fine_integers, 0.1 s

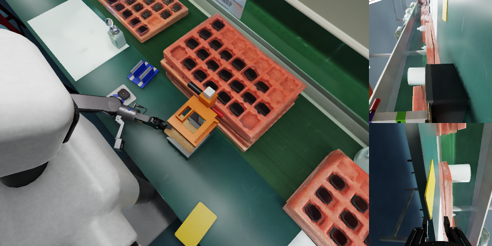R 1 -289 22, 96 -24 -14, 11 -13 99, 27. L 272 42 68, 48 -88 0, 1 0 -100, 4. Camera 142 -195 851, 23 26 -94, 75 -66 0
83,-28920,2216,14914,10572,10413,2683,27215,4206,6803,-4898,19370,-19424,380

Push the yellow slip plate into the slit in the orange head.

951,-28456,937,14552,11145,9493,2640,27202,4014,6901,-4896,19372,-19426,0
